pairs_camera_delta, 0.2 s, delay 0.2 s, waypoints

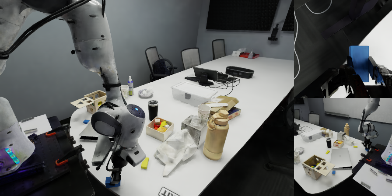R -143 341 641, -32 87 37, -11 -43 90, 30. Camera 639, -1 -90 -44

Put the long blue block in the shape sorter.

position x=-9 y=-69 z=+13 rotation rx=+0.9 ry=-1.1 rz=+0.3 grip=-30
